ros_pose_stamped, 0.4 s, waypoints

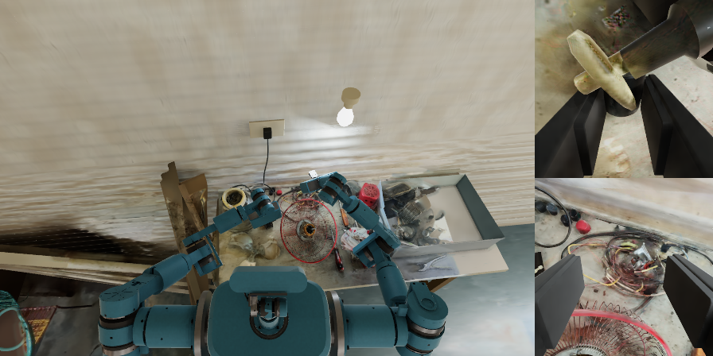R 626 -178 202, 48 23 -85, 39 -92 -2, 51. L 517 7 19, 3 -14 -99, 36 -92 14, 21. Camera -155 -5 1405, 56 1 -83, 0 -100 -1
right_pose: {position: {x: 0.6263, y: -0.1784, z: 0.2021}, orientation: {x: -0.943, y: -0.189, z: -0.266, w: 0.066}}
right_gripper: {position: 0.0508}
left_pose: {position: {x: 0.5166, y: 0.0073, z: 0.0192}, orientation: {x: 0.980, y: 0.184, z: 0.001, w: 0.071}}
left_gripper: {position: 0.0207}

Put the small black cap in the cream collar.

right_pose: {position: {x: 0.6263, y: -0.1782, z: 0.2022}, orientation: {x: -0.943, y: -0.189, z: -0.266, w: 0.066}}
left_pose: {position: {x: 0.5011, y: 0.0308, z: 0.1577}, orientation: {x: 0.984, y: 0.171, z: 0.001, w: 0.056}}
left_gripper: {position: 0.0171}
